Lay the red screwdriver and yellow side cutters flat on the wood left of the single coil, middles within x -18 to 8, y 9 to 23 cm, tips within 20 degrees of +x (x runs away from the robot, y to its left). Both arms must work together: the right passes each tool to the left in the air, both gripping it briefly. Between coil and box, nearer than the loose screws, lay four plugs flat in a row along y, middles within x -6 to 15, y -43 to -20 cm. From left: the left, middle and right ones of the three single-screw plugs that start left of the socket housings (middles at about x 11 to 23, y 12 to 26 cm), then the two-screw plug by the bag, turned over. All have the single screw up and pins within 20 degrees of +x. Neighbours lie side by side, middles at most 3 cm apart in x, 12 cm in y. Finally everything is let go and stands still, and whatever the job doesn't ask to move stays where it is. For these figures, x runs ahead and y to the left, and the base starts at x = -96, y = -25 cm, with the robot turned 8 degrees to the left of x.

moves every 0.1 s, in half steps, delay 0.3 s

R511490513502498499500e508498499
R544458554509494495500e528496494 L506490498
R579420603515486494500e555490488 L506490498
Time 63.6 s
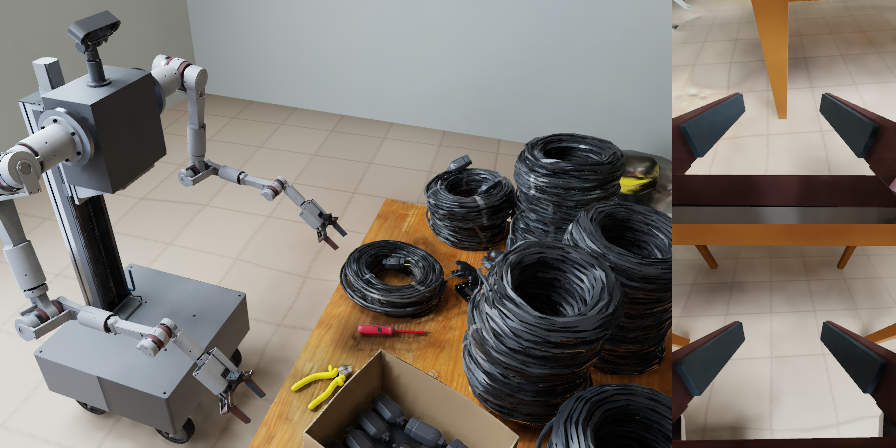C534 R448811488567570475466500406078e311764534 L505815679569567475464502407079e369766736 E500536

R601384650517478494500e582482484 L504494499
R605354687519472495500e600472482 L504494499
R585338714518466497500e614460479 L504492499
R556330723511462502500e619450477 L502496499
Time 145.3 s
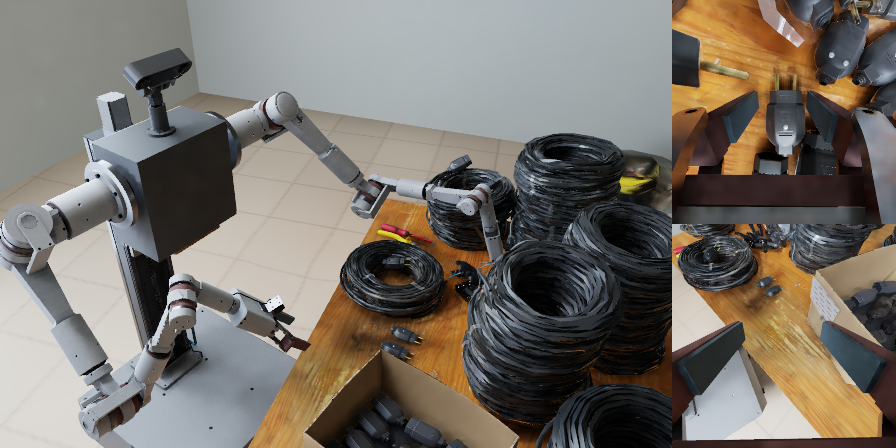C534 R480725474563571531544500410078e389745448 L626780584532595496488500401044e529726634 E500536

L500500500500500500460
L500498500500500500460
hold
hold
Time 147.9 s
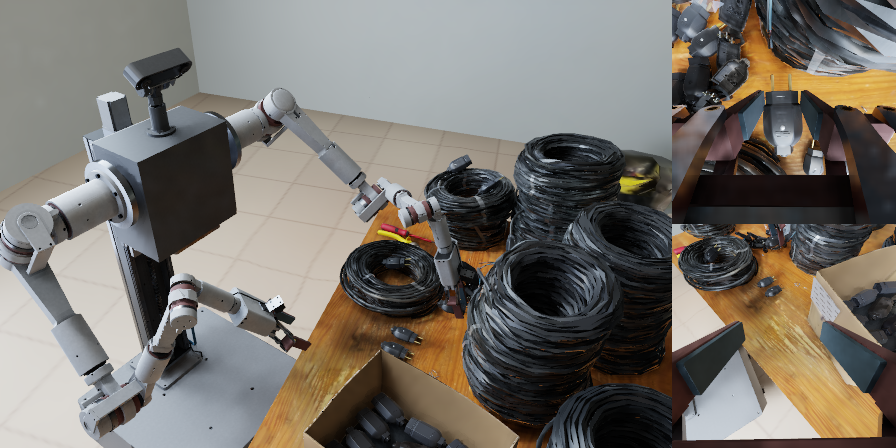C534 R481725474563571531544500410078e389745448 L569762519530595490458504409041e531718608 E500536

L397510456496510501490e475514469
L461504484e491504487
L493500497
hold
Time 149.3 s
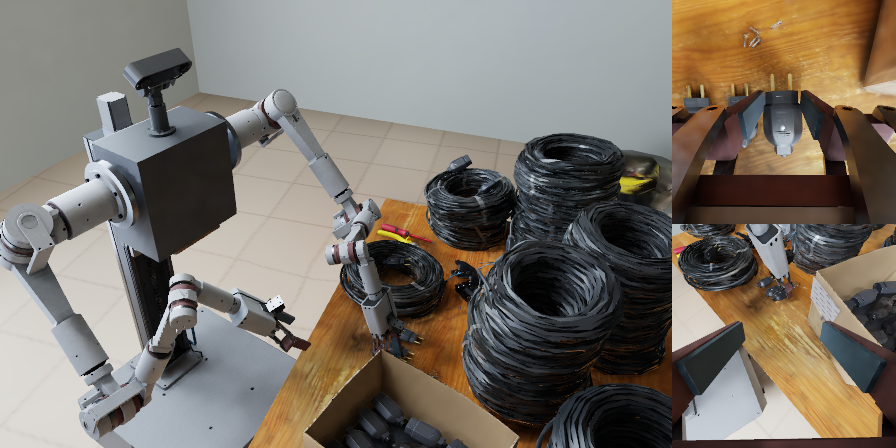C534 R481725474563571531544500410078e389745448 L536773497527595483448500415041e520724593 E500536

L499512498e497504502
L499538498e493514507
L498546501e491518509
L500526503e495510506
L500506503
hold
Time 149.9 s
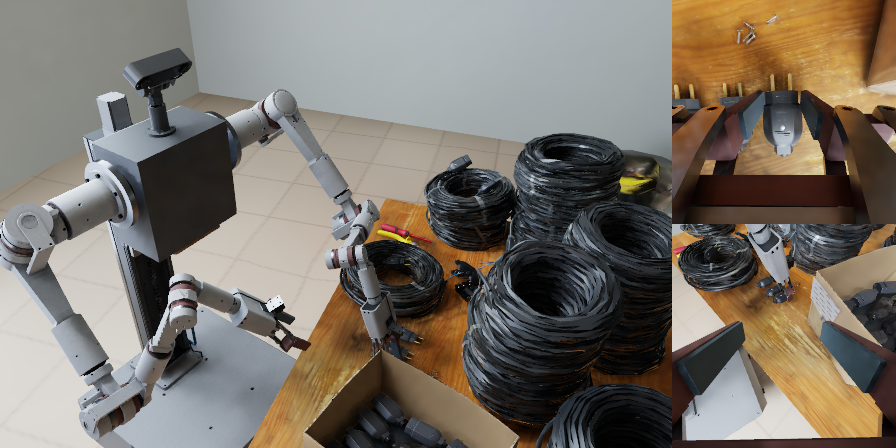C534 R481725474563571531544500410078e389745448 L535778496527595482447499415041e520725593 E500536

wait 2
L500500500500500500515
L500500500500500500515
L500500500500500500514
hold
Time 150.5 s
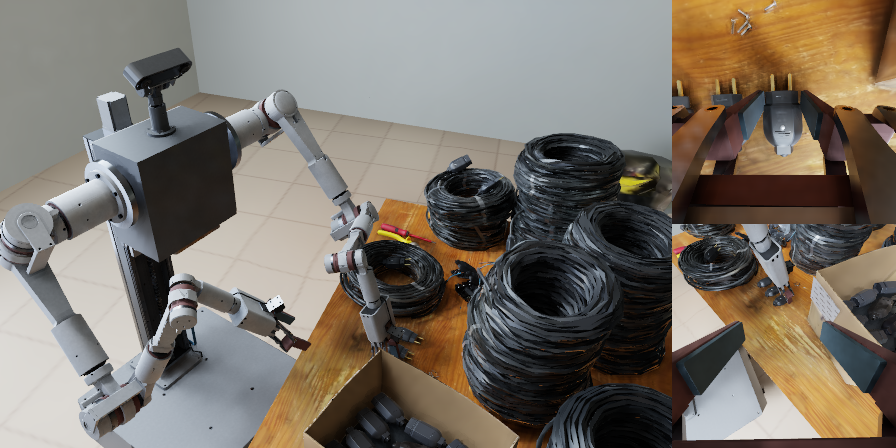C534 R481725474563571531544500410078e389745448 L535779496527595482447499415041e519726594 E500536

hold
hold
hold
hold
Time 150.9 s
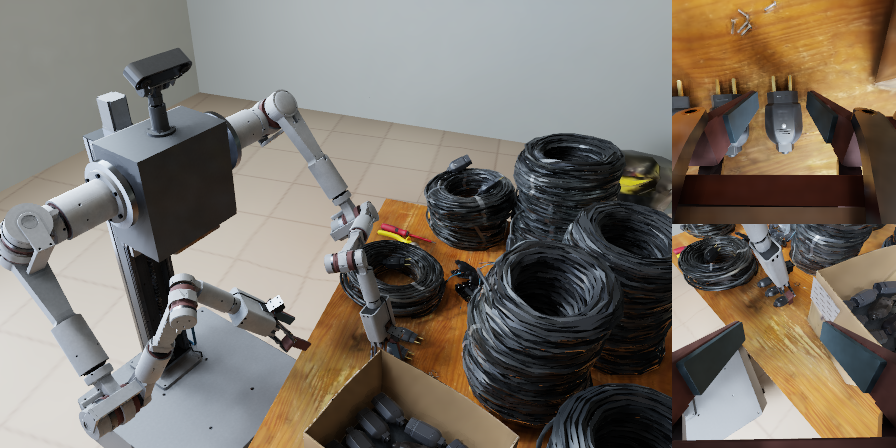C534 R481725474563571531544500410078e389745448 L535779496527595482447499415054e520724593 E500536

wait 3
L512478499506504501500e509478486
L530428501518514504500e528428460
L540382501525520507500e539390442
L529390496516516506500e529402452
L514444495507506503500e512454479
L504488499
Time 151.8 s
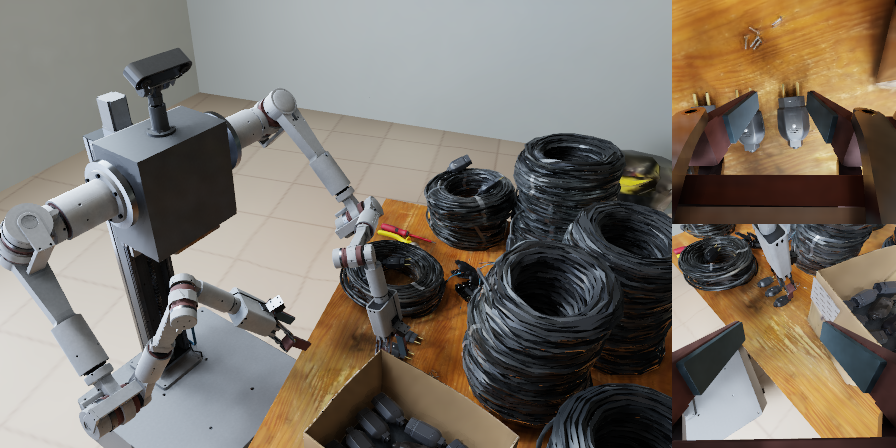C534 R481725474563571531544500410078e389745448 L540767497522597492439507421054e523717589 E500536

hold
hold
hold
L513502508e507500510
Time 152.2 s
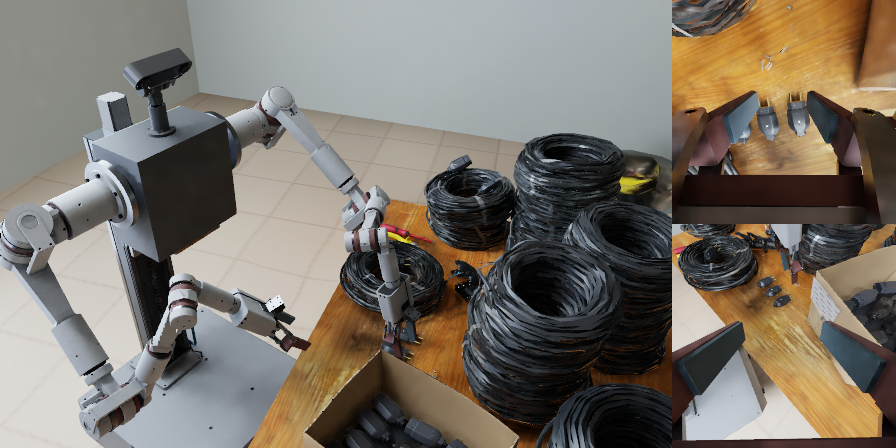C534 R481725474563571531544500410078e389745448 L542760496521597494437509423054e526707585 E500536

L549512534502504503500e522496531
L596520569506506505500e539490558
L639522604509504506500e553480583
L665518632506502505500e559472605
L680508656505502506500e558466621
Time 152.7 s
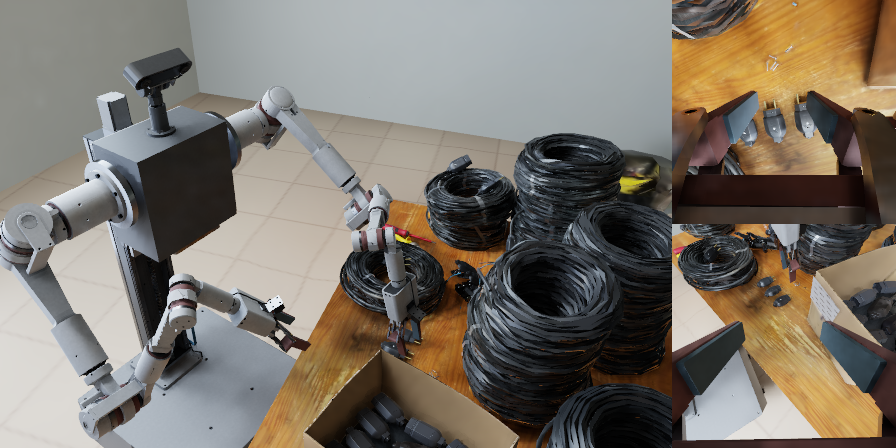C534 R480725474563571531544500410078e389745448 L547762501519598495434509425054e529707589 E500536

L682494672502502506500e551458628
L673480676497500502500e543454630
L655470672494500499500e531454624
L627466655494500499500e519458605
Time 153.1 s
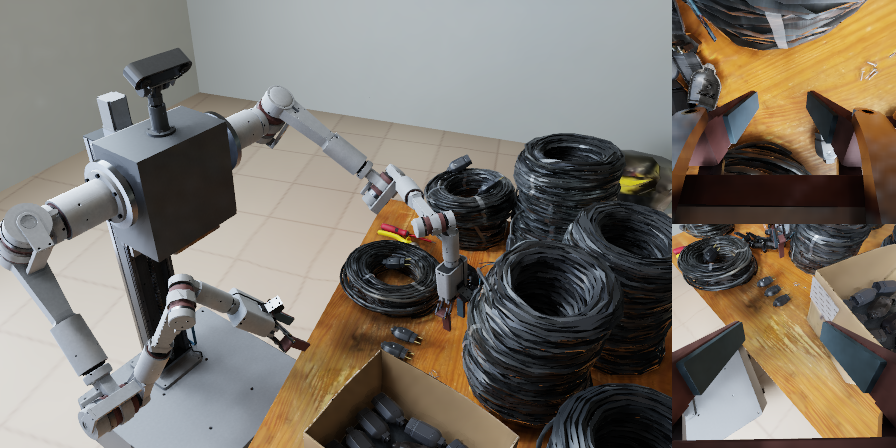C534 R480725473563571531544500410078e389745448 L586765532513599498430508429054e541700613 E500536

L594468622494498499500e512466581
L556476573e505478548
L521490529e502492520
L504498505
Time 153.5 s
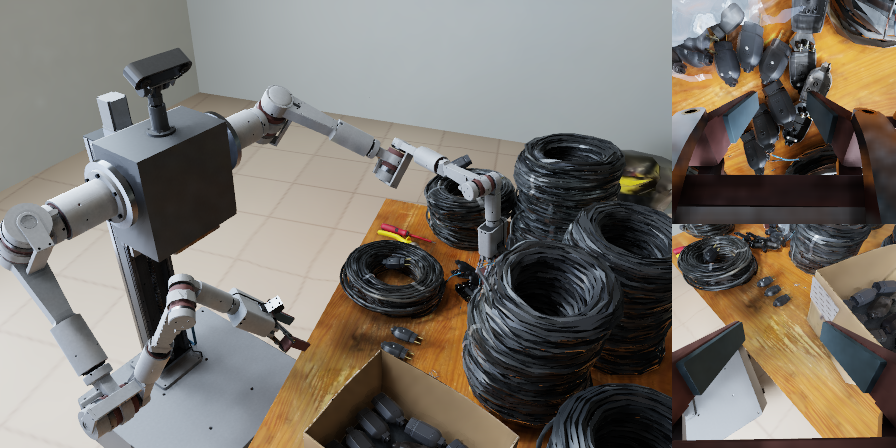C534 R480725473563571531544500410078e389745448 L613759564514599494429505429054e546692633 E500536

hold
hold
hold
L517516503494502499500e499502506
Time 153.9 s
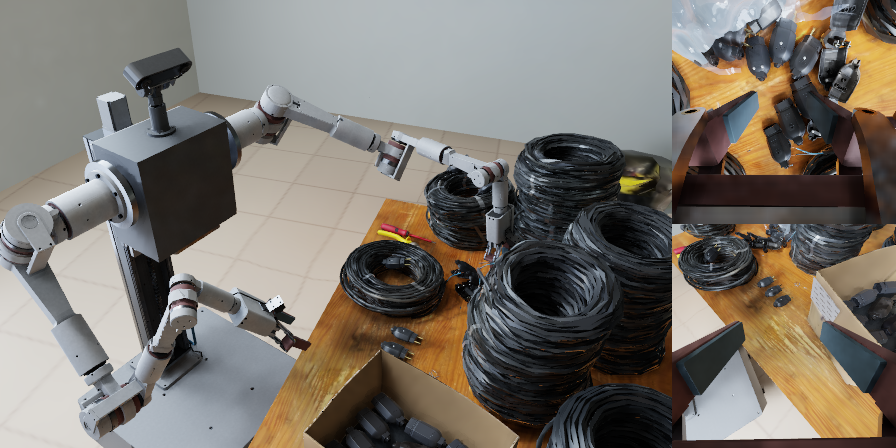C534 R481725474563571531544500410078e389745448 L616757569514599494431505428054e546690638 E500536

L555552515486506498500e499506508
L583576534483506497500e499506506
L570562538488502497500e498504501
L531526522e500502500
L506506505
hold
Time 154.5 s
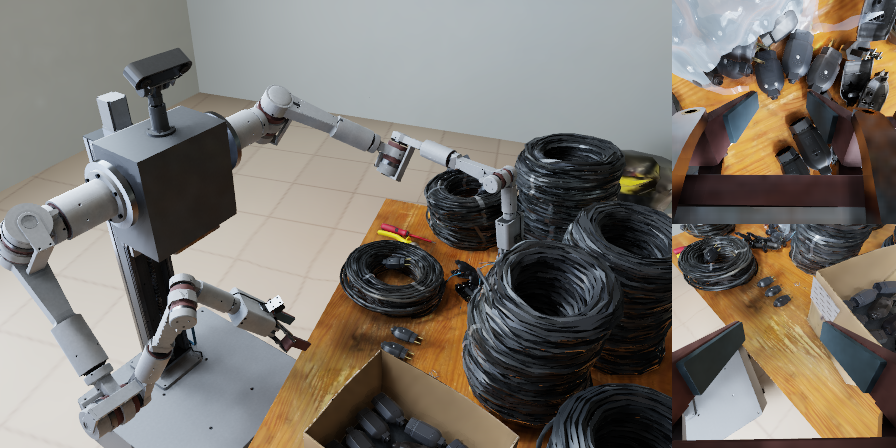C534 R480725474563571531544500410078e389745448 L628768571516597483427500432054e546691639 E500536

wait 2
L502520496500498500500e499506488
L506560491500494500500e495522472
L505570489501494502500e494524467
L498540494e496512481
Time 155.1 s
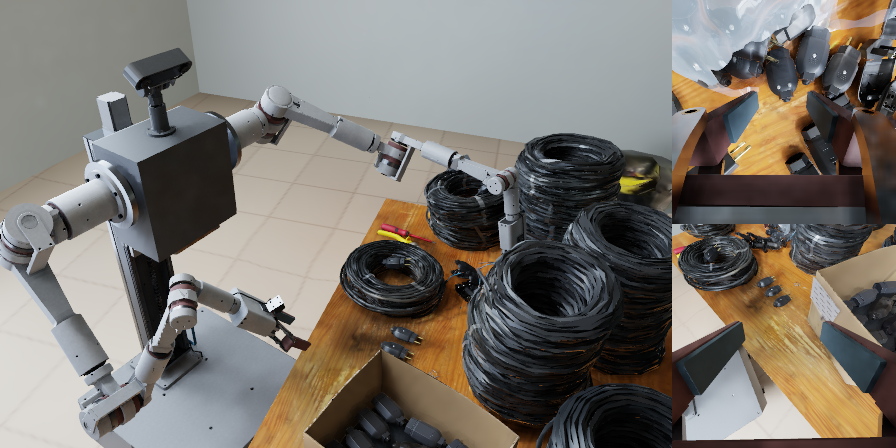C534 R481725474563571531544500410078e389745448 L631771573517597482428500431054e546692638 E500536

L498508497
hold
hold
hold
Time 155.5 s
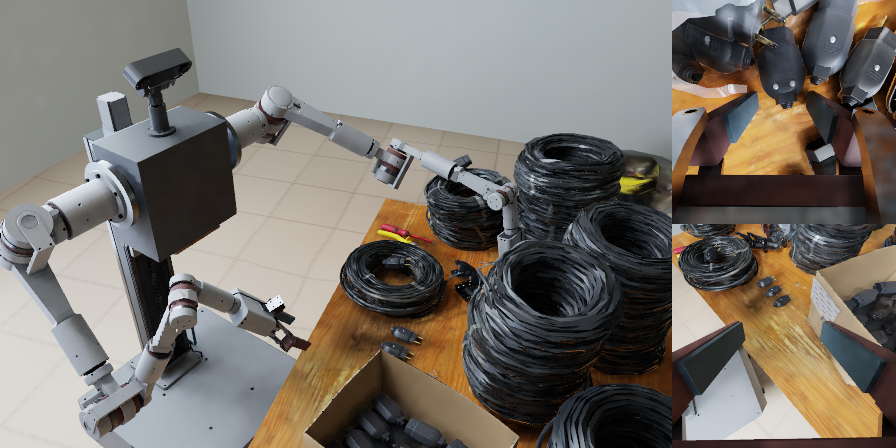C534 R481725474563571531544500410078e389745448 L631781572516597483430499429054e545695634 E500536

hold
L502500499e500500500
L504500495e500498493
L505498494e501498492
L504498495e499498496
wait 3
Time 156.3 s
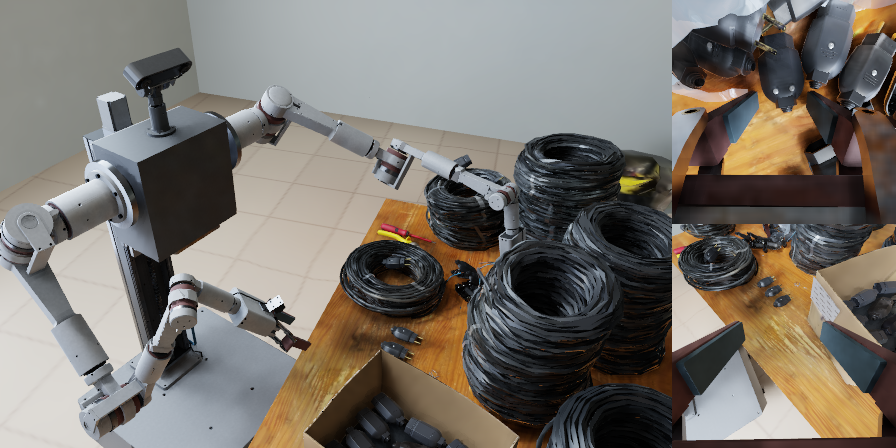C534 R481725474563571531544500410078e389745448 L631780572516597483430499429054e545695633 E500536

hold
L500500500500502500474
L500500500500502500474
L500500500500500500482
L500500500500500500490
